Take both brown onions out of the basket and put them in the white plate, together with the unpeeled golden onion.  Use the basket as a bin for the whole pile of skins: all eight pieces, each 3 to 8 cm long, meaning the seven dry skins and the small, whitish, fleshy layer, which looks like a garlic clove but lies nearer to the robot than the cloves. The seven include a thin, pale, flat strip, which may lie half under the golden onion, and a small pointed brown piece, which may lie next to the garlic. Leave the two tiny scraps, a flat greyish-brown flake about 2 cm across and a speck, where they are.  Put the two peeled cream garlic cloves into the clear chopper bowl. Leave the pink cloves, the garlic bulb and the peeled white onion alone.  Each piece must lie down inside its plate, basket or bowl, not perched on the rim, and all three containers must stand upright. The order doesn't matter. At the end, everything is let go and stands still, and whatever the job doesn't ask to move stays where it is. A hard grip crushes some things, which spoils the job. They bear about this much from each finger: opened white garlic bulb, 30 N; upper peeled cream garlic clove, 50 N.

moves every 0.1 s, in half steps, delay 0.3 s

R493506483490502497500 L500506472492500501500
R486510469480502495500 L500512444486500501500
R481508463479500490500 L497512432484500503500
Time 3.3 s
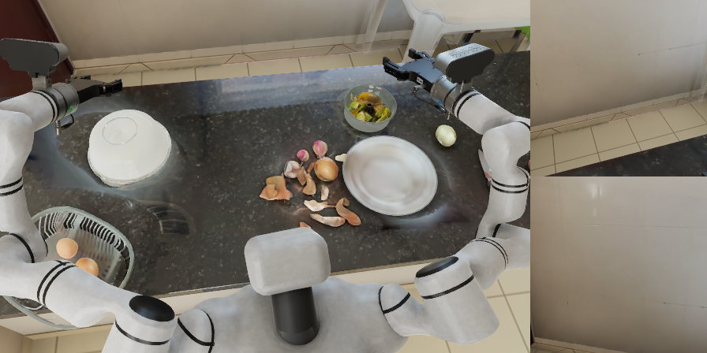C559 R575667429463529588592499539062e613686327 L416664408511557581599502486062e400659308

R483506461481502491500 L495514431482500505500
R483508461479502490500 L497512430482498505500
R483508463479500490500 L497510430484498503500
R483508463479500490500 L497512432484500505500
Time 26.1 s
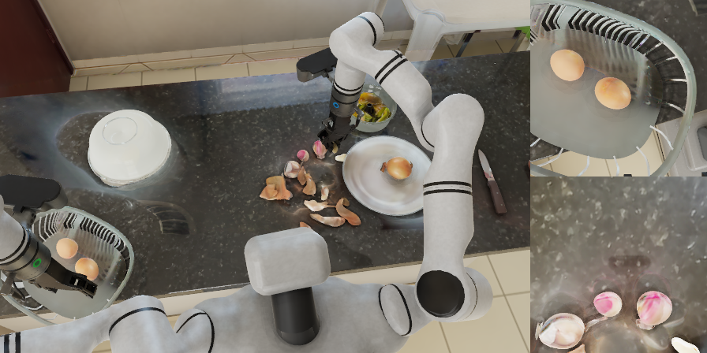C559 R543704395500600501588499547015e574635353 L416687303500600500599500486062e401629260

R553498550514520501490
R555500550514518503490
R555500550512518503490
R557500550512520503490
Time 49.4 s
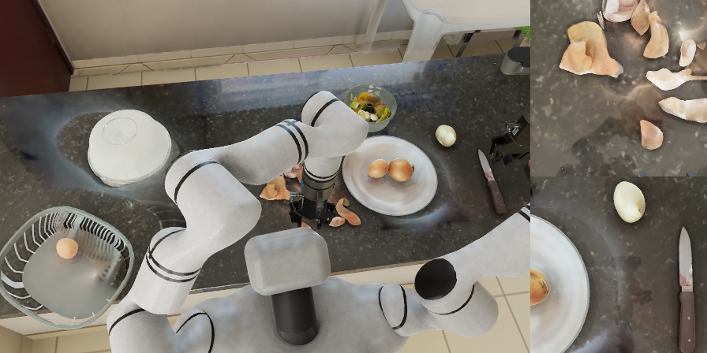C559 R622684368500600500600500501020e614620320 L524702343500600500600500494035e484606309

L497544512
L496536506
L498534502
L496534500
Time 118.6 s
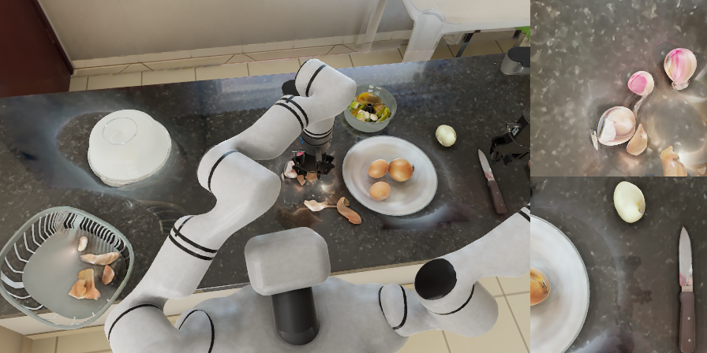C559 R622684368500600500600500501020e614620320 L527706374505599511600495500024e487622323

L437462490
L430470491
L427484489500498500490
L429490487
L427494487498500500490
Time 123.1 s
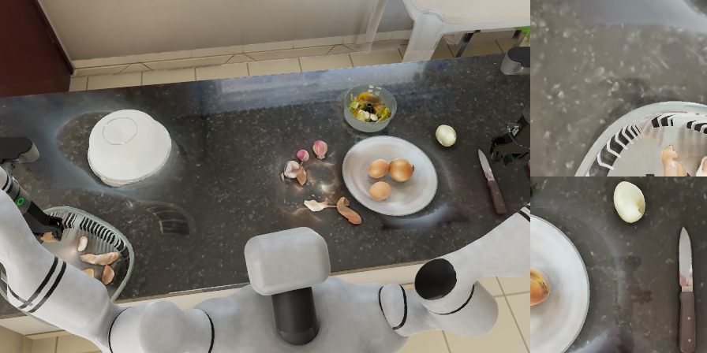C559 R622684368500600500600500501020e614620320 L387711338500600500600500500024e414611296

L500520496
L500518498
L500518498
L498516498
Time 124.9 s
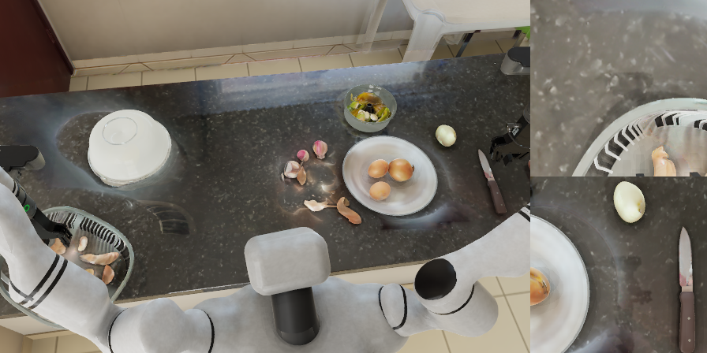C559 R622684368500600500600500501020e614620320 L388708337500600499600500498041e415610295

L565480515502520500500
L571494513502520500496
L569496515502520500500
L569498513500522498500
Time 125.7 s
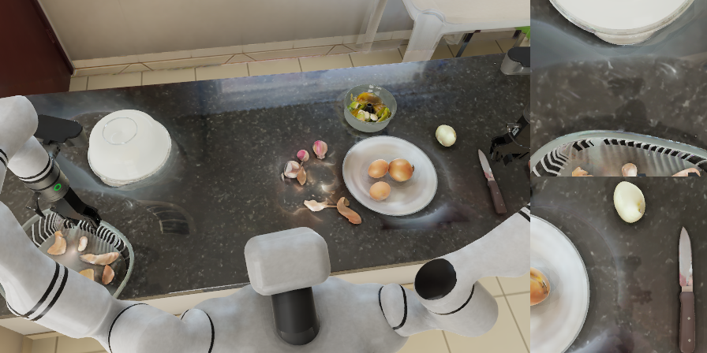C559 R622684368500600500600500501020e614620320 L413701342501600500596499471038e419605291

L569500513502520500500
L571500511502520500500
L569500511500520500500
L569500511500522500500
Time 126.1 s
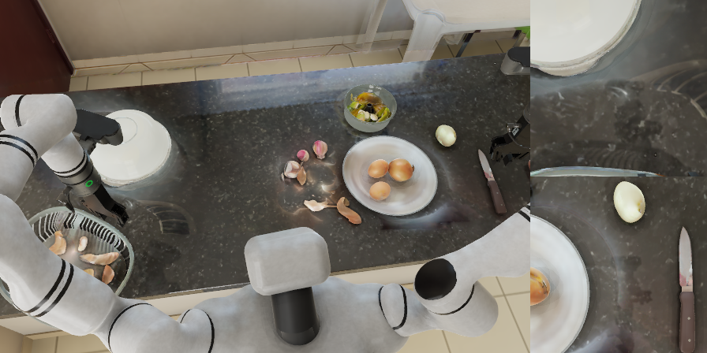C559 R622684368500600500600500501020e614620320 L427700345501600501591500458038e422604293

L569500511500520500500
L571500511500520500500
L569502511500520502500
L570502509500520502500
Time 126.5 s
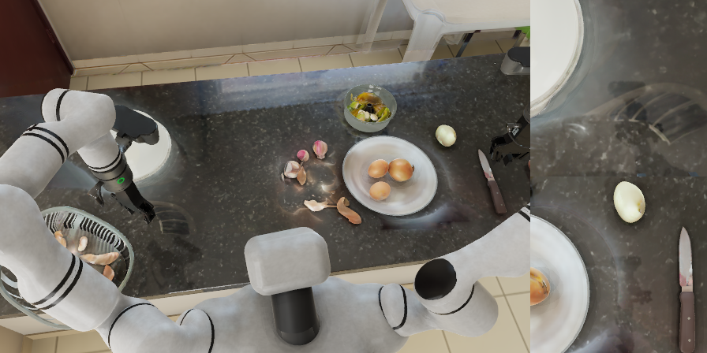C559 R622684368500600500600500501020e614620320 L441700347501600501584500446038e427602297

L570500509500520500500
L569500511500520500500
L569500513500520500500
L569502513500520500500
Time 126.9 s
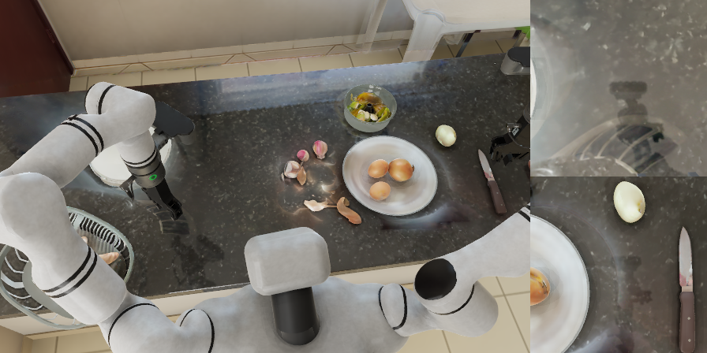C559 R622684368500600500600500501020e614620320 L453700349501600502577500436038e432601301

L569502511500520500500
L569500511500520502500
L569500511500520502500
L569502511500520500500
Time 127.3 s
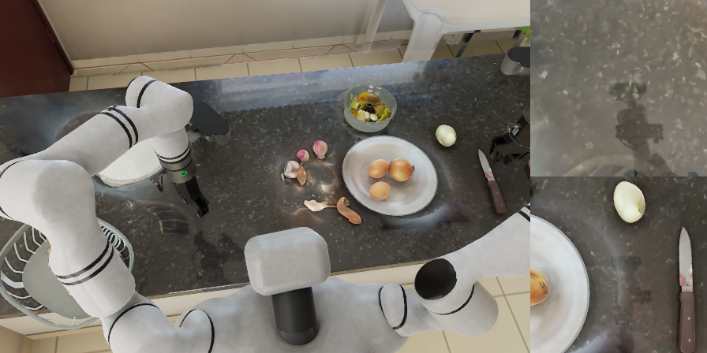C559 R622684368500600500600500501020e614620320 L467700351502600502568500426038e440600306

L569502511500520500500
L567502511500520500500
L570502509500520502500
L570502509500518502500e559512520
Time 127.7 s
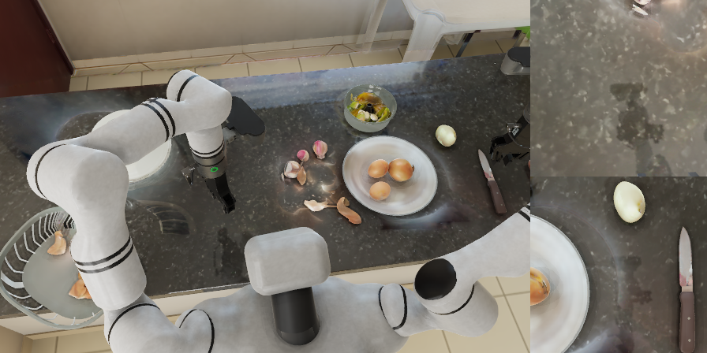C559 R622684368500600500600500501020e614620320 L481700354502600502557501418038e449601311

L572502509500520500500
L569502511500520500500
L567502511500520502500
L570502509500520502500
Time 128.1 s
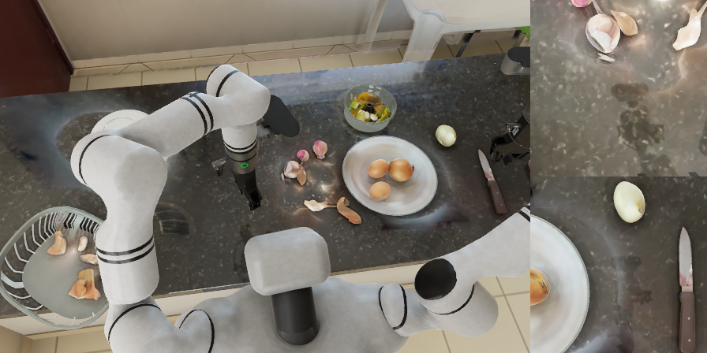C559 R622684368500600500600500501020e614620320 L495700356502600503545501411038e459604316

L570504509500518500500
L564504508500516500500
L554504506500514502500
L544502503498512502500
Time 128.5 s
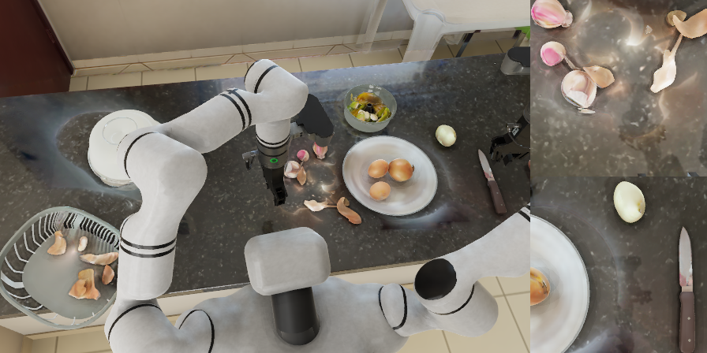C559 R622684368500600500600500501020e614620320 L509700359502600503532502405038e469608319

L526502502498508500500
L520504501500506500500
L520502501500506500500
L524500502500506500500
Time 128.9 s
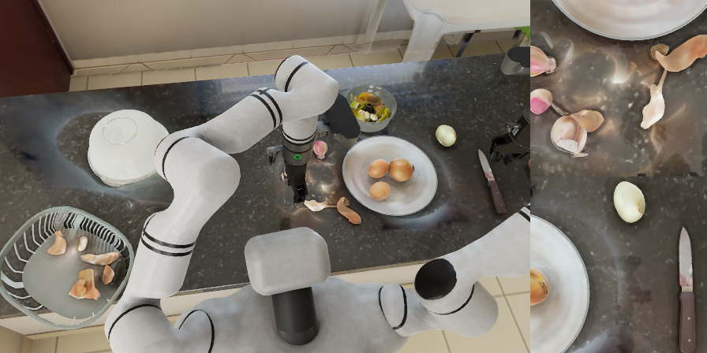C559 R622684368500600500600500501020e614620320 L517700360502600503524502403038e477613321

L520500501500506500500
L516502501
L514502501500504500500
L516502501
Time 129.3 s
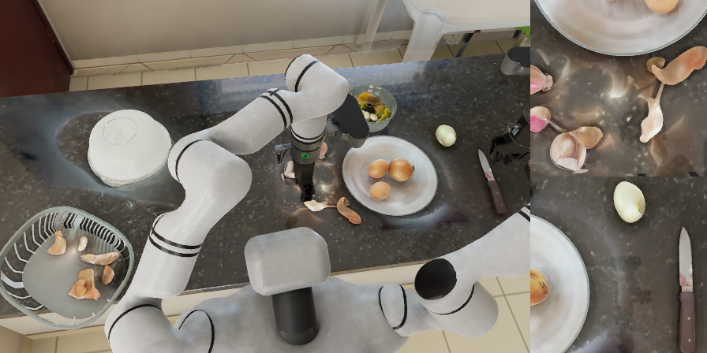C559 R622684368500600500600500501020e614620320 L521700361502600503520502402038e481616322

L516500501500504500500
L510502499
L504502498
hold
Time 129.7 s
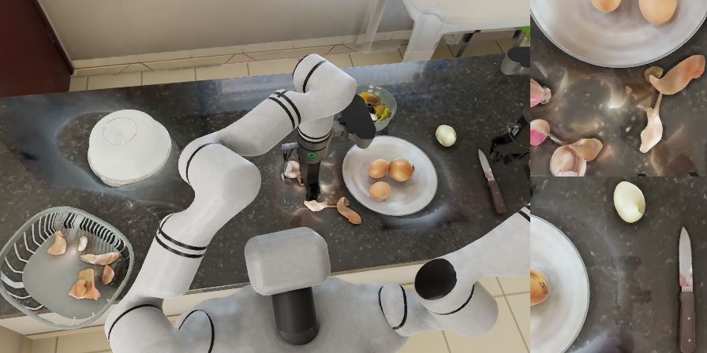C559 R622684368500600500600500501020e614620320 L524700361502600503518503402038e483617322

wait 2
L518520503
L536542506
L536562504
L530568502
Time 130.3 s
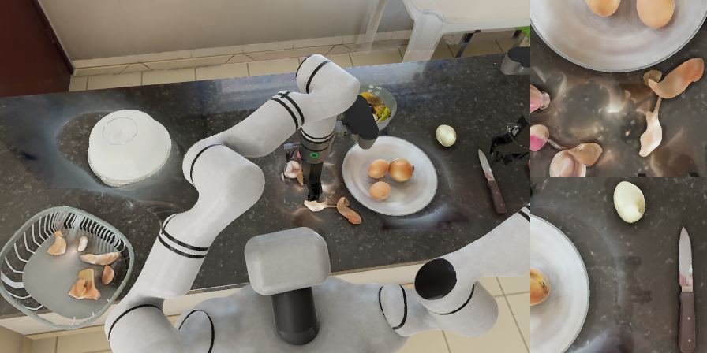C559 R622684368500600500600500501020e614620320 L525701362503600503518503402038e486620323

L516570501e515538511
L504572502e507528513
L498552500
L496532500
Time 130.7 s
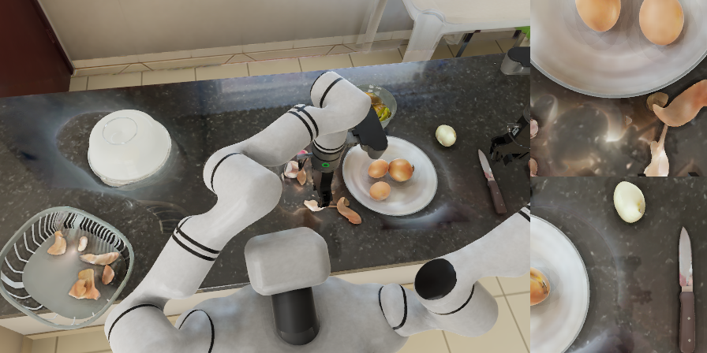C559 R622684368500600500600500501020e614620320 L532713363503600503518503402038e490626325

L498518502
L496514502
L498510502500500502479
L496508502500500502479
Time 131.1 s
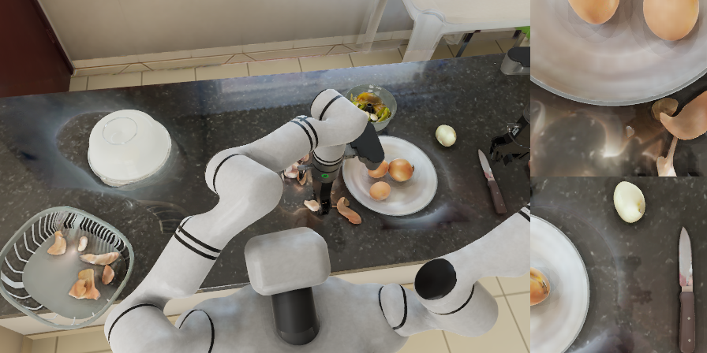C559 R622684368500600500600500501020e614620320 L532721363503600503517502402038e490629326

L496504502500500502486
L496502504
L498504502
L496504502
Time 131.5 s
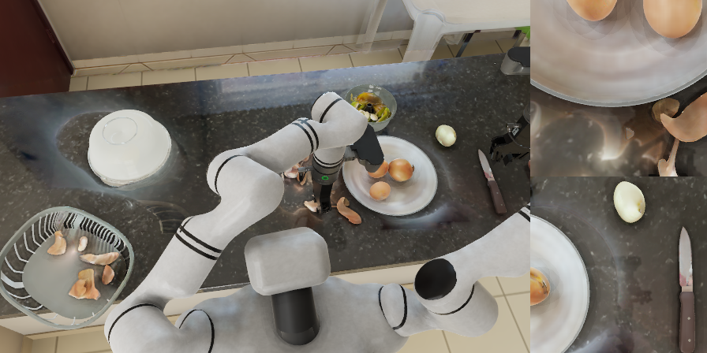C559 R622684368500600500600500501020e614620320 L532722362502600502517502402018e491630326

L496504502500500500482
L496504504500500500482
L496486504500500500488
L496470504500500500488
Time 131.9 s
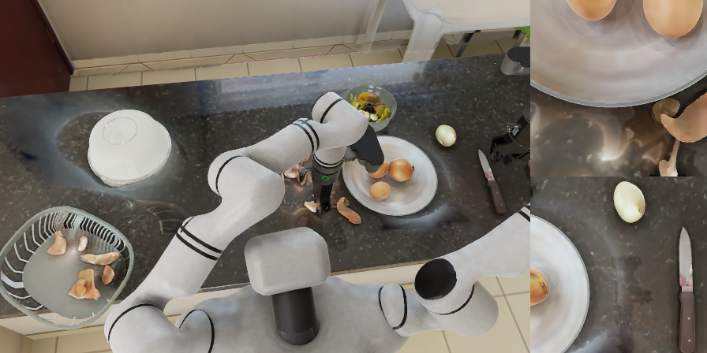C559 R622684368500600500600500501020e614620320 L532722362502600502517502401012e491630326

L500428504502498498488
L504396502504498496490
L506426504
L502472502
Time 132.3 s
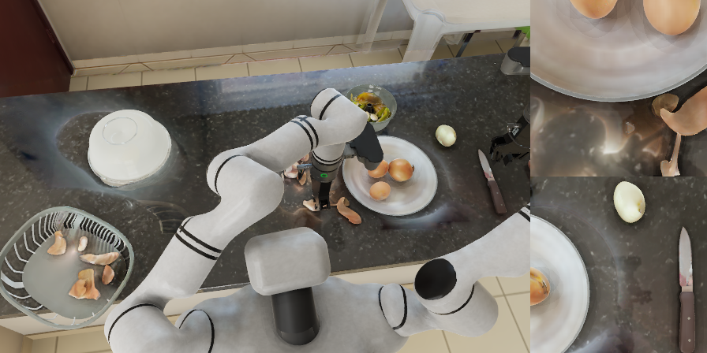C559 R622684368500600500600500501020e614620320 L531717362502600502517502402011e491629325

hold
hold
hold
hold
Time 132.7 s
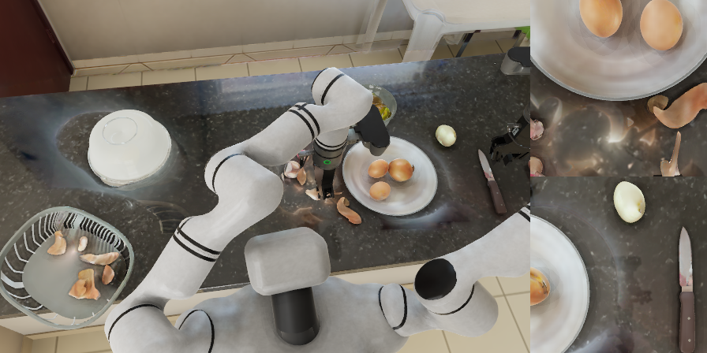C559 R622684368500600500600500501020e614620320 L531707363503600504518503402011e490625324

L478482494
L457464487
L441460486
L435468485
L429482483
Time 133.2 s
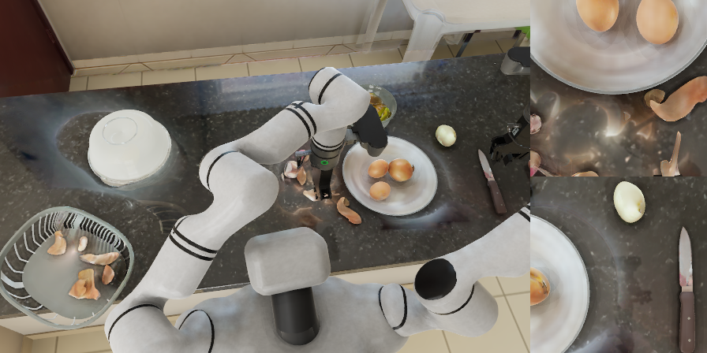C559 R622684368500600500600500501020e614620320 L527705361503600503517503402011e486620323

L427490483
L427496483500500500490
L427496483
L427496483
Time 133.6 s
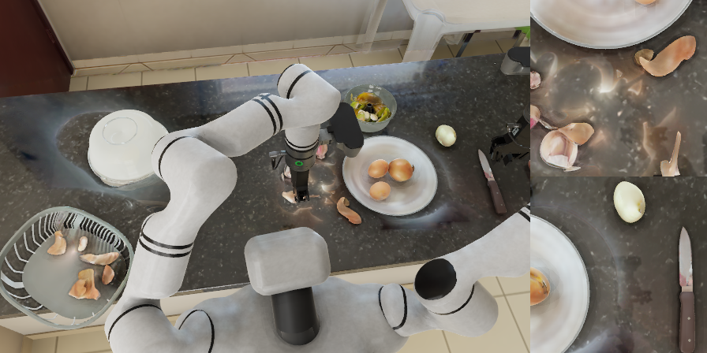C559 R622684368500600500600500501020e614620320 L513701356503600503517503401011e471609319

L427496483
L427498483500498502490
L427498481
L427498481
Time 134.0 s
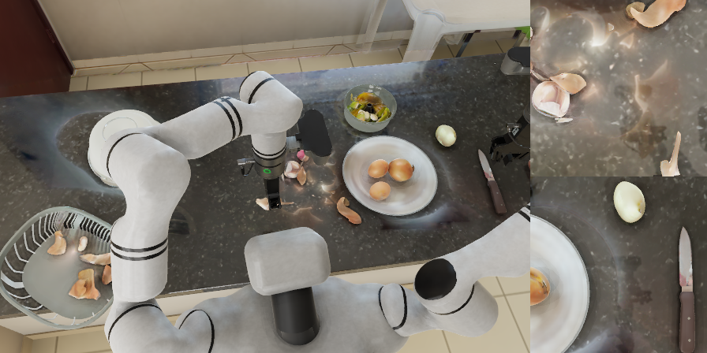C559 R622684368500600500600500501020e614620320 L499701352503600503517503401011e459603315

L427498481
L427500481
L429500481
L429498481
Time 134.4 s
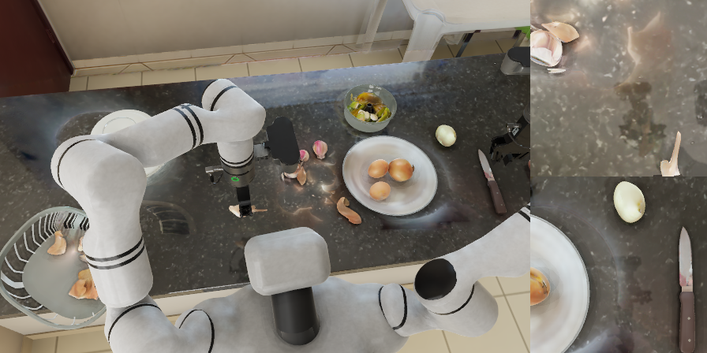C559 R622684368500600500600500501020e614620320 L486701348502600503516502401011e449601310

L429498481
L427500479
L427500479498498500490
L427500479
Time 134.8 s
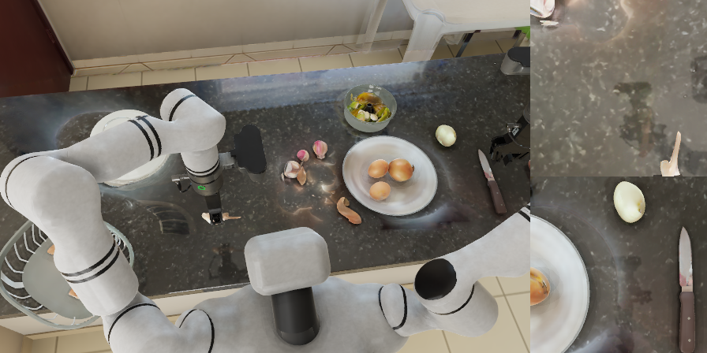C559 R622684368500600500600500501020e614620320 L473700344502600503516503401011e438600304

L427500479
L427500477
L427500477
L427500477
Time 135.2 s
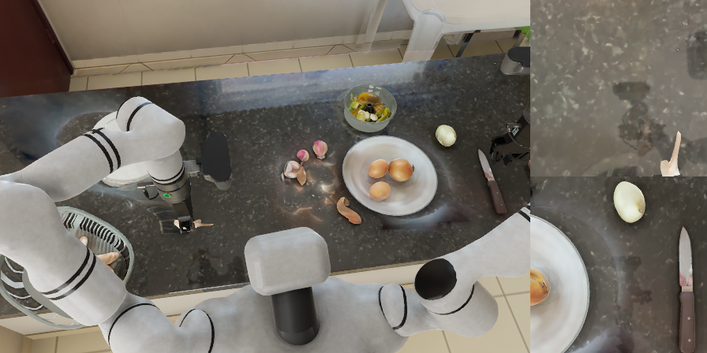C559 R622684368500600500600500501020e614620320 L458701340502600502516502401011e428601296

L427500477
L429500477498496502490
L429500477
L429500479
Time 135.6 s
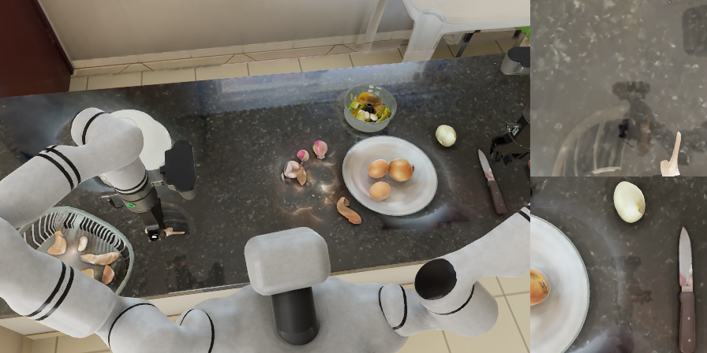C559 R622684368500600500600500501020e614620320 L444700335502600502516502401011e420604288

L427500477
L427500477
L427500477
L429500477
